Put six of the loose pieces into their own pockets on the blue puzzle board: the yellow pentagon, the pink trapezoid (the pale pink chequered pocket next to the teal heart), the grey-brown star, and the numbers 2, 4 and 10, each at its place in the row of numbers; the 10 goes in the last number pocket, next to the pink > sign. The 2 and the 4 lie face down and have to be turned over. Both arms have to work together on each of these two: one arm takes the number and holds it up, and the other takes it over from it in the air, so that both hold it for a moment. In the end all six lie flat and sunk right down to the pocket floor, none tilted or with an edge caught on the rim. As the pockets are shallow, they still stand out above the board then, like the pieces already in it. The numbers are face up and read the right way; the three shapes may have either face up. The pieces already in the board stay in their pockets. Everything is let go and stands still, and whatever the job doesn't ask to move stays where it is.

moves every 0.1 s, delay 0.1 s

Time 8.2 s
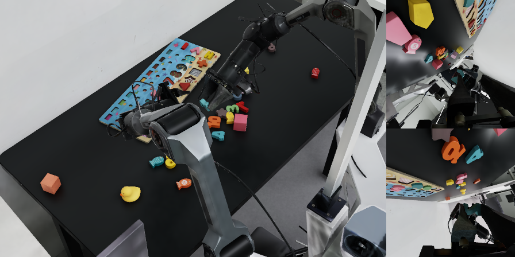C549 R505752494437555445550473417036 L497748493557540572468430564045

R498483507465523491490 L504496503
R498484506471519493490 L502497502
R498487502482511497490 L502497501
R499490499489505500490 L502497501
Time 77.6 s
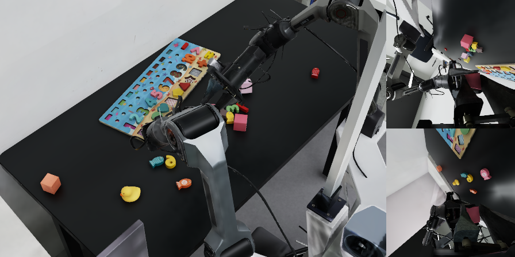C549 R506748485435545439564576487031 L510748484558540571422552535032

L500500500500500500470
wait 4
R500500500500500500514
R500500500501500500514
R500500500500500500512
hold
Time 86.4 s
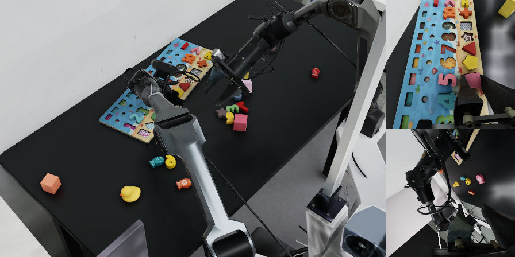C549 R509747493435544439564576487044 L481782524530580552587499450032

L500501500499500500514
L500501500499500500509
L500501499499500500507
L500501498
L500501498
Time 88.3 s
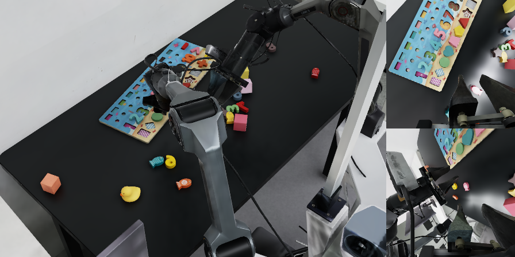C549 R512753497450569448564570532044 L485765492509592538600492494041

R506521525542479497500 L503487428507472507500
R505520526542478498500 L502489440509477505500
R504519526541477499500 L502490453510482504500
R503518527541476500500 L500491475509490503500
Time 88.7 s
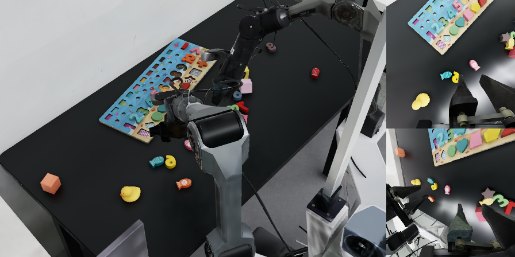C549 R516760503466590472551543575044 L487762468491591540597499523041

R502518527540474500500 L500493491506495502500
R501525522532478500500 L499494501504498502500
R500533516523483500500 L499495503504499501500
R499535509513491501500 L499495503503500501500
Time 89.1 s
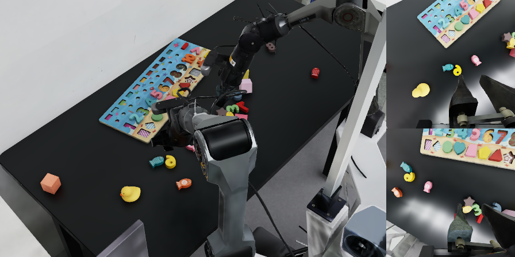C549 R517766510471596501526507596044 L488761463487590543596500529041

R499533504506496501500 L499496502503500501500
R498520501 L499497502
R498511500 L499498501
R498506500
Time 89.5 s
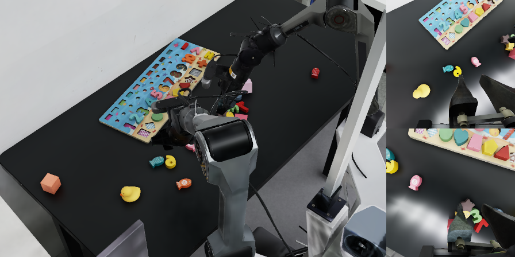C549 R518774512471595506521500598044 L487760464486588545596500529041

R499505500
R500505500
R500505500
R500504500
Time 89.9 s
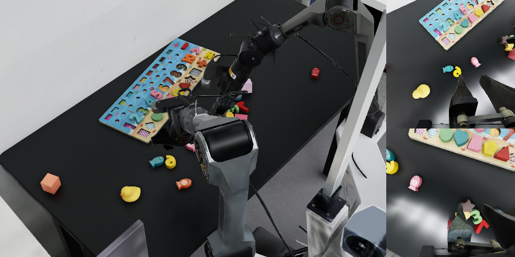C549 R517775512470595507520500598044 L487760464486588545596500530041

R500503500
hold
hold
hold
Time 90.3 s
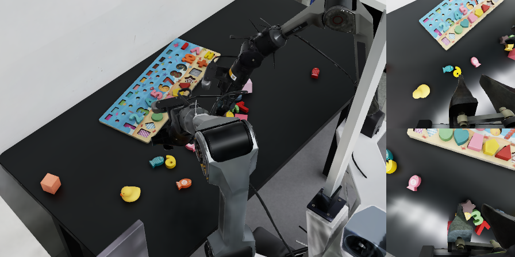C549 R517776512470595507521500598044 L487760464486588545596500529041

hold
R500504500499501500500
R500508501
R500509501
R500509500
R500508500
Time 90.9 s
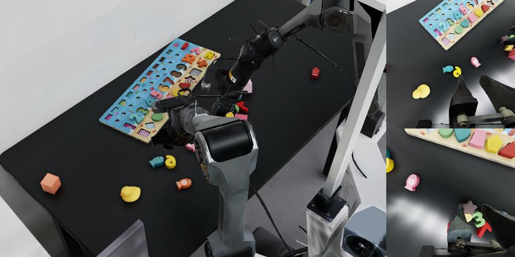C549 R517778512470595507520500598044 L487760464486588545596500529041

R500508500499502500500
R500509500
R500507500
R500504501
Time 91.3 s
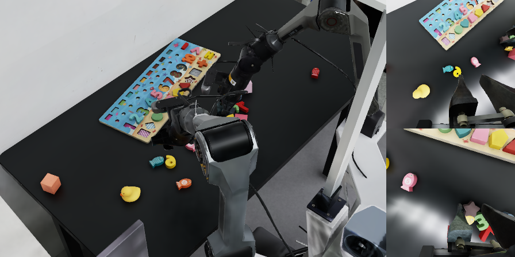C549 R517781511470595506521500598044 L487760464486588545596500529041

hold
hold
hold
R500500501500501500460
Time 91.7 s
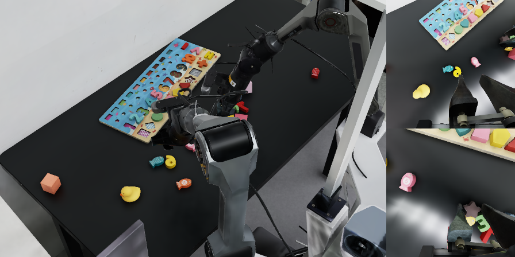C549 R517781511470595506521500598044 L487760464486588545596500529041

R500500501500501500460
R500500501500501500467
R500500501500500500467
R500500500500500500467
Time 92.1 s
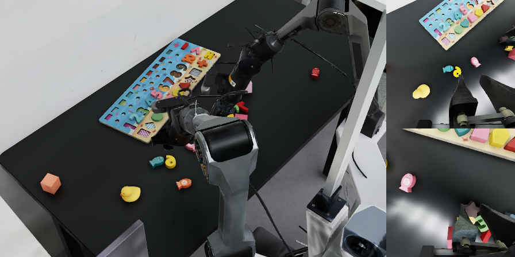C549 R517781511470595506522501597034 L487760464486588545596500529041

R500489500
R500478501
R500469500
R499463500
R493473508499507500490
R489484516497515498490
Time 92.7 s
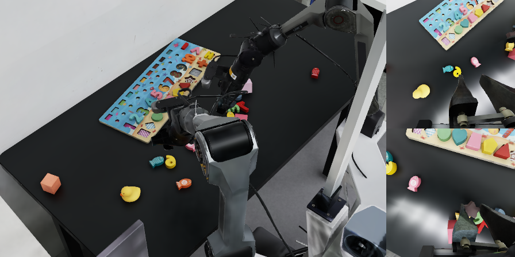C549 R517774512471595507523500597034 L487760464486588545596500529041

R483490529496529497490
R480495540496538495490
R478496546497543496490
R479496547498545496490
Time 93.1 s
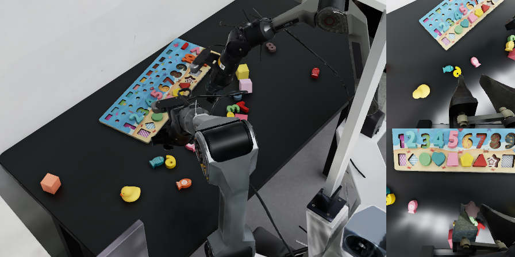C549 R511771521476596512551502586034 L487760464486588545596500529041

R479496547499545498490
R480496546500546499490
R480495545502546501490
R481495545503546503490
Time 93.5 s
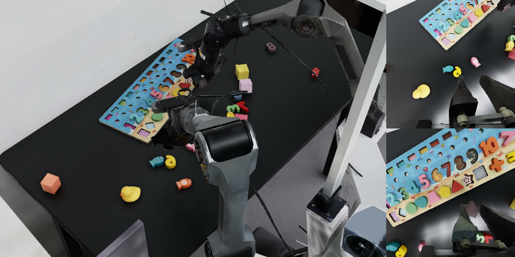C549 R501771536486597521587502550034 L487760464486588545596500529041

R483497543505544505490
R484500541505543506490
R491507526504530503490
R497511512501517500490
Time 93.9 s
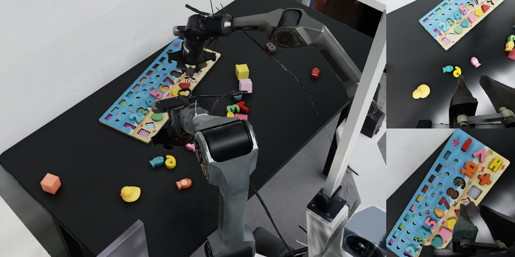C549 R493772549492595531600506505034 L487760464486588545596500529041

R502510502500506497490
R501506499500502497490
R500502498
R500501497
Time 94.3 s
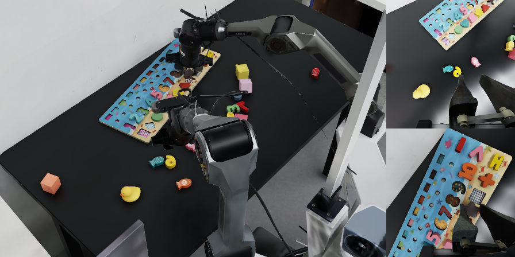C549 R493777551497595532600505495034 L487760464486588545596500529041

R500499498
R501497499
R501497499
R500496499
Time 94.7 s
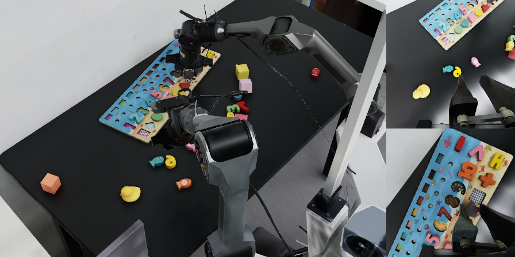C549 R493778551498595532600504495034 L487760464486588545596500529041

R501496499
R501496499
R500497499
R500497498
R500497499
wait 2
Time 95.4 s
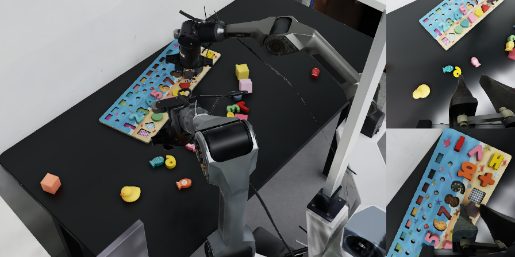C549 R493778550498595532600504495034 L487760464486588545596500529041

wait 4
R500501499499500499490
R501504497
R501507496
R502510494
R502510495
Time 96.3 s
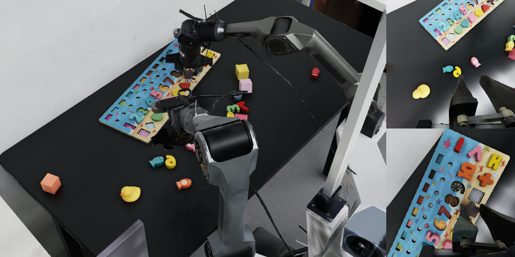C549 R493777550499595532600503494034 L487760464486588545596500529041

R502508496
R499504498
R498503499
R499503499
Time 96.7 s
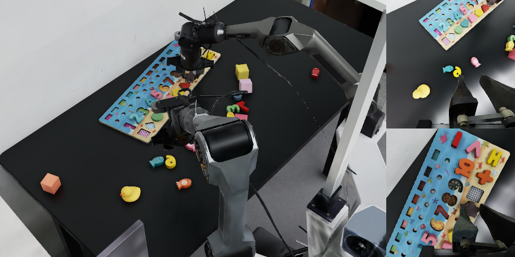C549 R494779549500595531600501494034 L487760464486588545596500529041

R499503499
R499503499
R499502499
hold
hold
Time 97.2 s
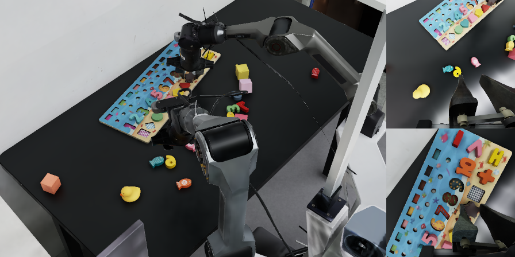C549 R494779549500595532600502495034 L487760464486588545596500529041

hold
hold
hold
R500501500
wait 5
R499501501
R499500501
hold
hold
hold
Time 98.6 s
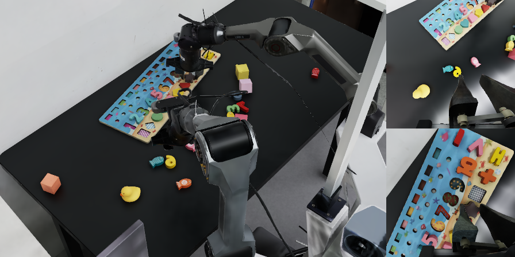C549 R494780549500595532600502495034 L487760464486588545596500529041

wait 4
R501500499
hold
hold
R502500499
R502500499
hold
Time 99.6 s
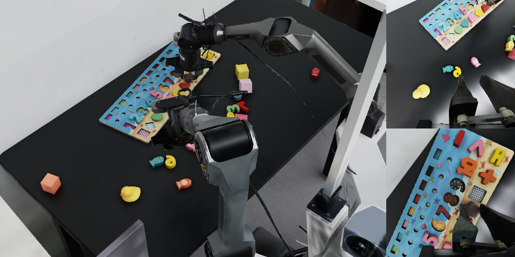C549 R493779549499595532600502495034 L487760464486588545596500529041

hold
hold
hold
hold
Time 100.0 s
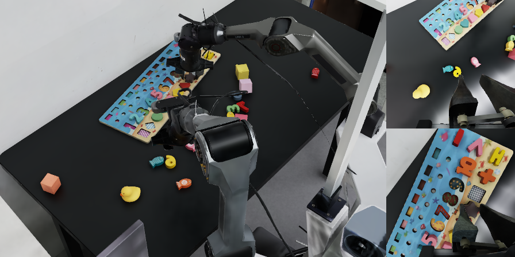C549 R494780549500595531600502495034 L487760464486588545596500529041

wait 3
R501503500500500498490
R501506500
R501507500
R500507500
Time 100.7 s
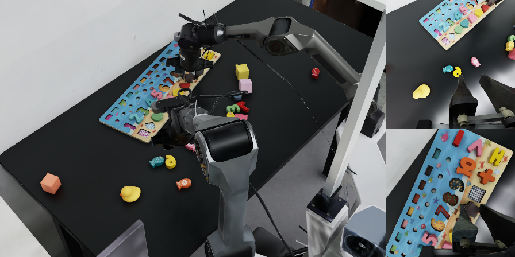C549 R494779549500595531600502495034 L487760464486588545596500529041

R500506500
R500505500
R500505500
R500504500
R500505500
R500504500
R500504500
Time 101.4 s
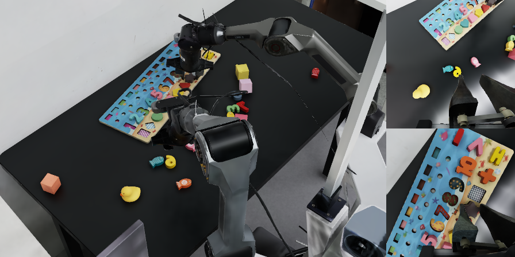C549 R494780549500595531600501495034 L487760464486588545596500529041

R500503500
hold
hold
R500500500500500500515
R500500500500500500515
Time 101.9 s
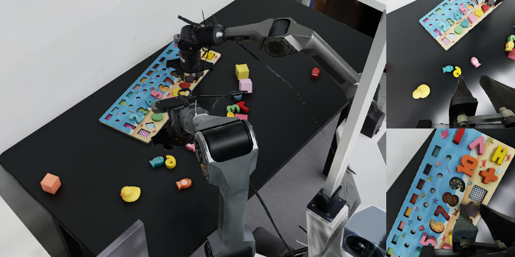C549 R494781549501595531600501495035 L487760464486588545596500529041

R500500500500500500512
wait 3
R501490501
R500480501501500502500
R506462498502500504500
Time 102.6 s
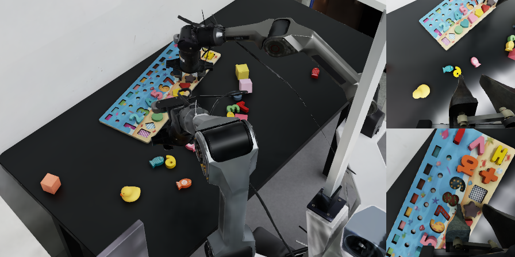C549 R494781549501595532600501495048 L487760464486588545596500529041

R510446494503500507500
R525437486503500506532
R536436480502500505532
R527456485502499503518
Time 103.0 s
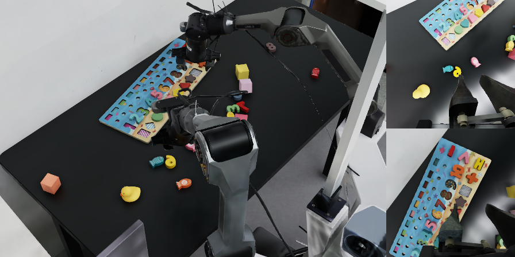C549 R500766546498594533600504494070 L487760464486588545596500529041

R513476493
R503491498
R501497500
R500496500
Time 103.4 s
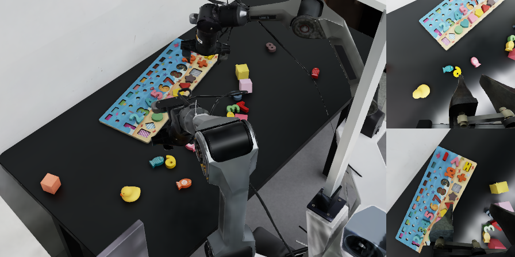C549 R505758543497594534600506494079 L487760464486588545596500529041

R499495500
R499496500
R499496500
R500498500
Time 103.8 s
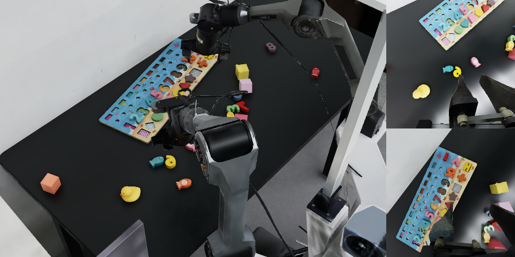C549 R505757543495594535600507495079 L487760464486588545596500529041

hold
hold
hold
hold
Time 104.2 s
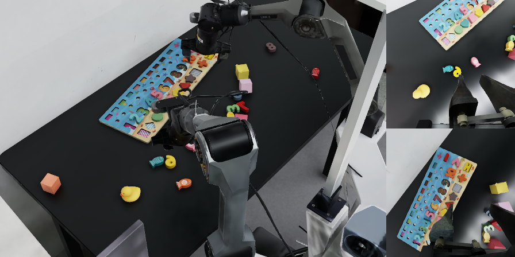C549 R505757543495594535600507495079 L487760464486588545596500529041

hold
hold
hold
hold
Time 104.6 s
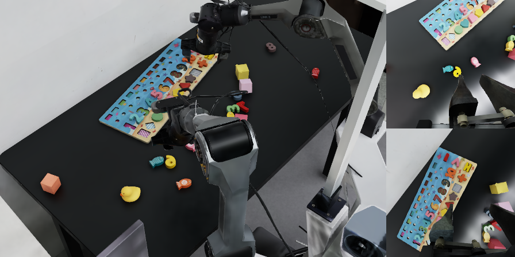C549 R505757543495594535600507495079 L487760464486588545596500529041

hold
hold
hold
hold
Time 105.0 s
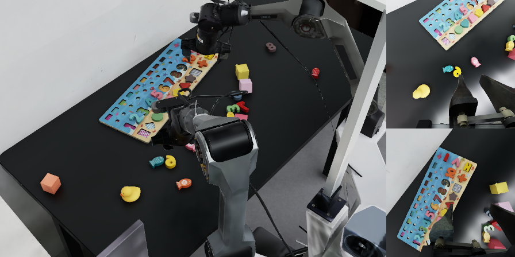C549 R505757543495594535600507495079 L487760464486588545596500529041

hold
hold
hold
hold
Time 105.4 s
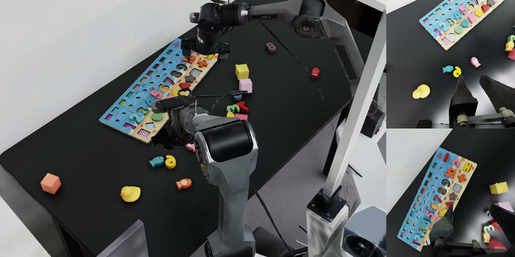C549 R505757543495594535600507495079 L487760464486588545596500529041

done
